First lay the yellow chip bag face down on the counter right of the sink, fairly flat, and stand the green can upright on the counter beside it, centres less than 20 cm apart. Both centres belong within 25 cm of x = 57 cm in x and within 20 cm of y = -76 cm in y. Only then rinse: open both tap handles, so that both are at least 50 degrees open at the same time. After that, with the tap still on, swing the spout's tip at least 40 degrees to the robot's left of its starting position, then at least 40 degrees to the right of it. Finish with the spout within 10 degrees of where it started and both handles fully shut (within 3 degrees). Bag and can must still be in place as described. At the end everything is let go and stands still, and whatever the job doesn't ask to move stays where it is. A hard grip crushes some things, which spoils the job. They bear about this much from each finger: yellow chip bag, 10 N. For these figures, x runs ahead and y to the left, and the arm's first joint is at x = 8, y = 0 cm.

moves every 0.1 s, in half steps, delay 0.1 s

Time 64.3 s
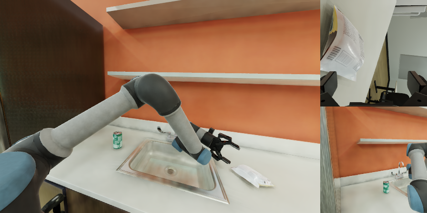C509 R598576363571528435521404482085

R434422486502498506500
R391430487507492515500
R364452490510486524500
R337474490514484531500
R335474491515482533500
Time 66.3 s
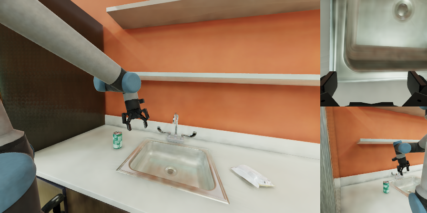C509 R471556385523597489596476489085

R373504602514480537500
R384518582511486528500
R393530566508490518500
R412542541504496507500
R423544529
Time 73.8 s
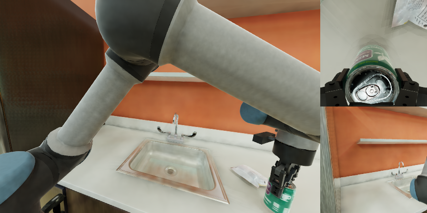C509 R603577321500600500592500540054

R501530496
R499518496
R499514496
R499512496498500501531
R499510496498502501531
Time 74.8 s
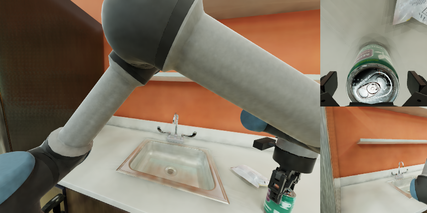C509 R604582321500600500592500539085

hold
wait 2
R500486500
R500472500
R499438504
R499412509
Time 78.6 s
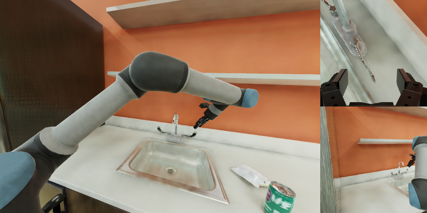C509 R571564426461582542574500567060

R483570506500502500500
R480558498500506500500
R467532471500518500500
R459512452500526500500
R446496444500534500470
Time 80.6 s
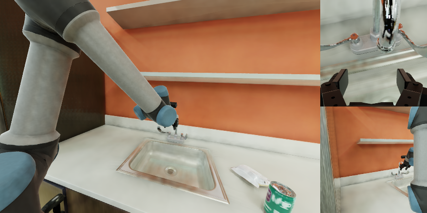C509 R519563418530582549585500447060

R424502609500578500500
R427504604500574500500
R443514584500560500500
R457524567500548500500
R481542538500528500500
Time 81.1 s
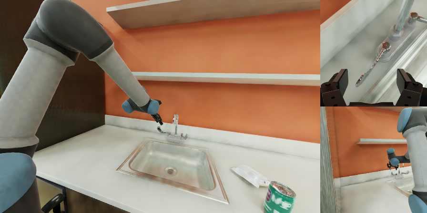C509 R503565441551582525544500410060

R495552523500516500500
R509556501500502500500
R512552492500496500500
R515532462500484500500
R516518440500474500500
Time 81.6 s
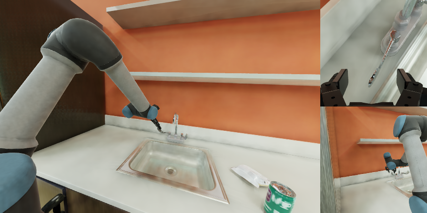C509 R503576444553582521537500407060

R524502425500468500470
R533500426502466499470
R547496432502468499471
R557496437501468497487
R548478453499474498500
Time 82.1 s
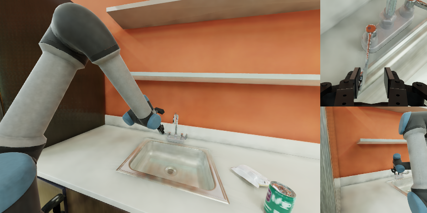C509 R510577429546582534559500419030

R534462464499480498500
R511436469503488497500
R498422467509490495500
R506422448521474487500
R525430429531456479500
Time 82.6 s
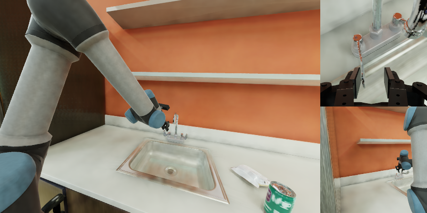C509 R514566421542580543571501429030

R538444416536448474500
R535448421534450474500
R526466443524464482500
R517474461517476486500
R507488483507492496500
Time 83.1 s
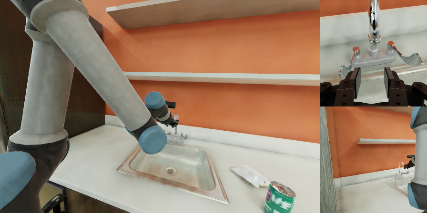C509 R521556406533560573591501459030

R503494491
hold
R499496498
R499496498
R499496498
hold
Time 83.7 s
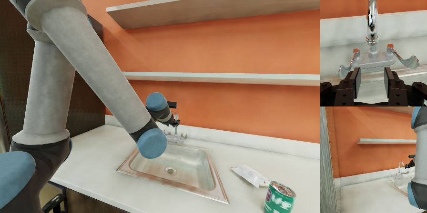C509 R521555404532558575592501461030

hold
hold
R504500505499500498530
R509500514499498498530
R518500536500498500529
R523502551500498500516
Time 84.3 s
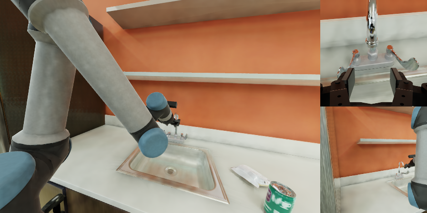C509 R522554406532558575592500461051

R529504564
R531504568
R520502567501504502500
R506504563501508502500
R474504557501524502500
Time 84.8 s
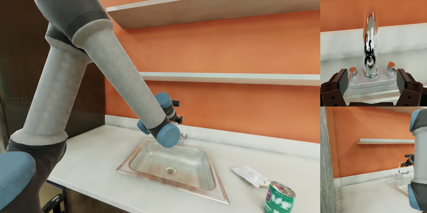C509 R528554420533557575592500460060

R454504553500538500500
R443502558500548500470
R450504565500548500470
R463504560500538500471
R472504551500530500487
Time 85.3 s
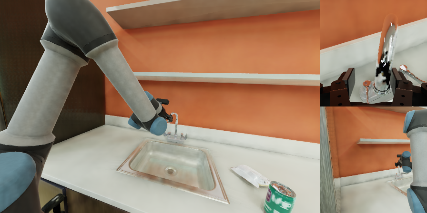C509 R519554432554557561575500434037

R488504529500514500500
R493504517501506502500
R499506504
R499506503
R499504503
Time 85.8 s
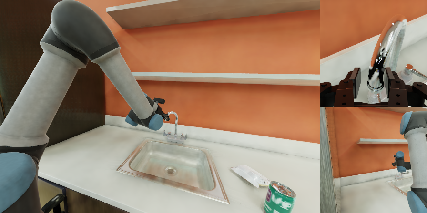C509 R517554437560557556568500427031

R499504503
hold
hold
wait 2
R505500484500490500500
R512500467500478500500
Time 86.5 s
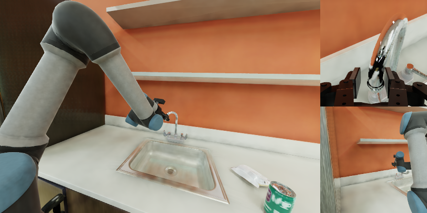C509 R516555437559557556569500427031

R531498446499462498500
R544496435499454498500
R563496435499450498500
R569496442500450500500
R579496459500450500500
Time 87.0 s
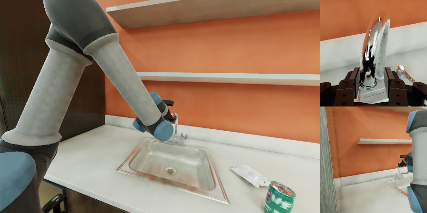C509 R525555426538558572588500453031

R583494471502450499500
R590494492501450497500
R589496502501450497500
R574498514499458498500
R559498514500466500500
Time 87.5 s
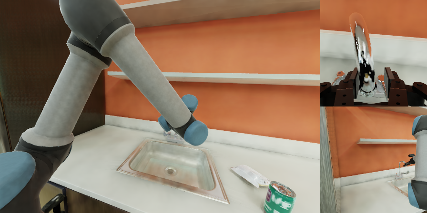C509 R543555423507557582600500491031

R532500508500482500500
R517500501500492500500
R503500497
R503500497
R503500497
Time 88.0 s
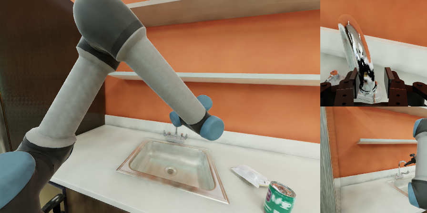C509 R548555425497557582600500503031

R503500497
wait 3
R484500490500512500500
R467500483500524500500
R441498481500538500500
R428496486500542500500
R420496499500544500500
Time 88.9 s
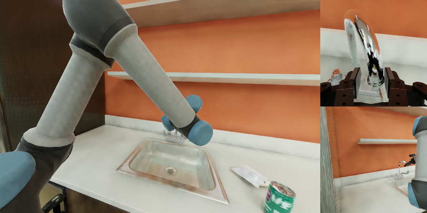C509 R543555421511558581599500486031

R423496508500542500500
R433496507500534500500
R441496498502526499500
R453500471498514501500
R460502450497506503500
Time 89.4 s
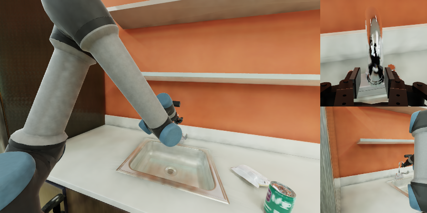C509 R528555420533558574591500459031

R454518469483520514500
R442532504473540521500
R433548539464556526530
R437552546466556524530
R455556542475542519529
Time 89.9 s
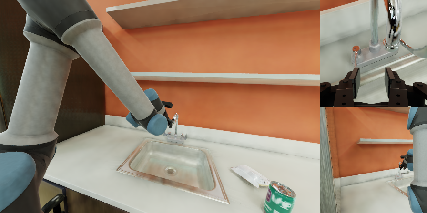C509 R517562419542574552577502436038

R473558532483528512515
R492560521494512506500
R500558519497506503500
R485540526500510500500
R464522537500520500500
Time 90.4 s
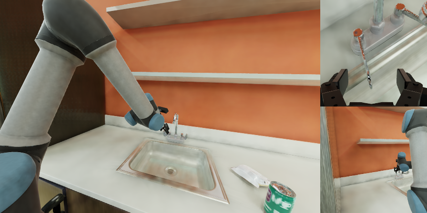C509 R513575424544582537564500423060

R450506554500528500470
R453504562500530500470
R464502571500530500471
R471502573500530500487
R482502561501524502500
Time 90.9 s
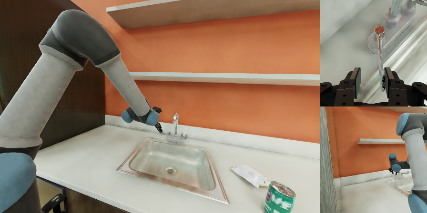C509 R505577437551582526545500411030

R488502546500518500500
R495502529500510500500
R495502523500508500500
R495502512
R494502508
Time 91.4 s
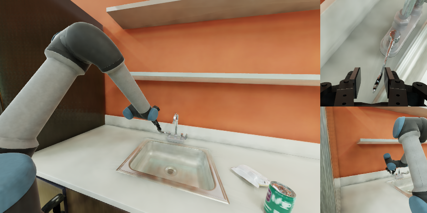C509 R504577445554582520534500406030

R495502504
R495502504
R495502504
R495502504
R496502501
hold
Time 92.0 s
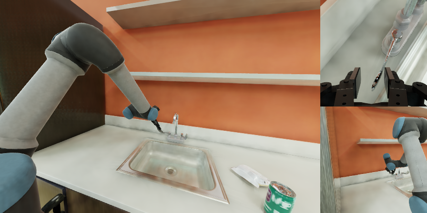C509 R503577445554582519534500406030

hold
R497488497500498500530
R494474494500498500530
R492450482500492500529
R493434471500488500516
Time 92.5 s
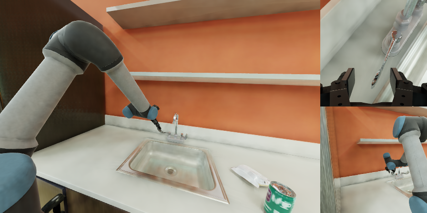C509 R502574445554582520535500406051

R517442444500466500500
R542460423500450500500
R568480400500432500500
R575484396502428499500
R580488390502424499500
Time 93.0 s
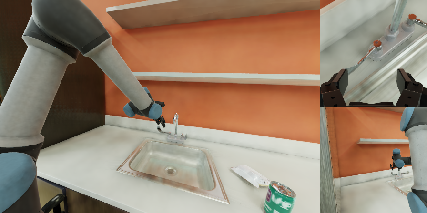C509 R509566430543582537565500424060

R580488392501424497500
R585490407501422497500
R589492425501420497500
R599496461500416500500
R609500486500414500500
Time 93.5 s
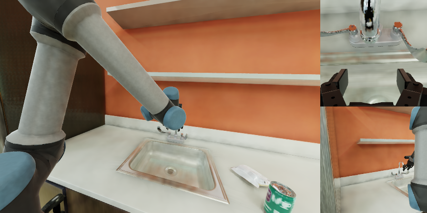C509 R528564410513582556597501477060

R607508513500418500500
R602514522501424497500
R571528525501444497500
R549538522502462499500
R518548515500484500500
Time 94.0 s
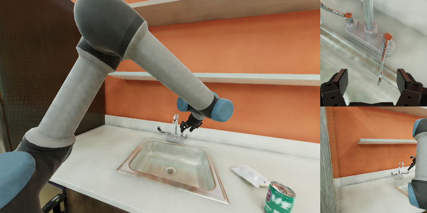C509 R549568413480582554594500534060

R504554513
R516542511500492500500
R538526513500484500500
R559508521500474500470
R566504527499470498470
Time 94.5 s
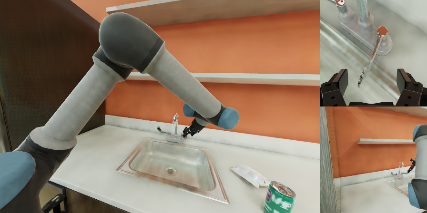C509 R554577417474582551589500545060

R566502540500468500471
R560502548500468500487
R542502545500472500500
R529502539499478498500
R517502526500486500500
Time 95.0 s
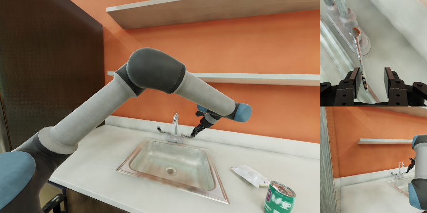C509 R567577426463582544576500565031

R511502520500490500500
R505502509
hold
hold
hold
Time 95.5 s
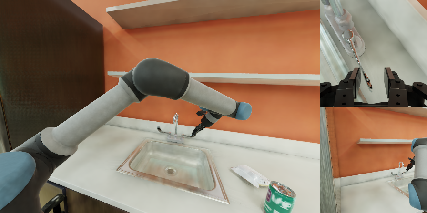C509 R569577429460582542572500569031

R503486495
R503472491500502500500
R503442478500506500500
R504420467502512499500
R491404440506526500500
R476404420509540503500
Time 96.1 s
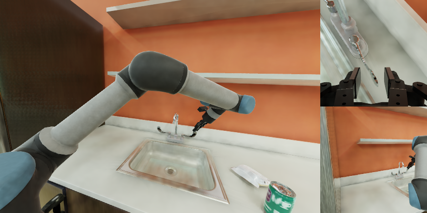C509 R569567425462581544576500565031

R461400401512552505540
R458398398514556504540
R456402397514556504540
R456404399514554504540
R463420413512546505528
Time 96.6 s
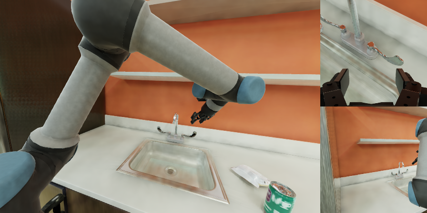C509 R560547404480575563595499531064

R469434426509538503515
R482454451507526502500
R487468466504518501500
R495484485502508499500
R497492490
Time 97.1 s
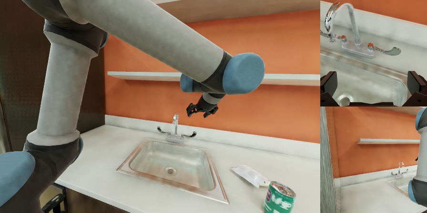C509 R554535391494571570600501507085

R499496496
R499496496
R501494497
R499496498
R499496498
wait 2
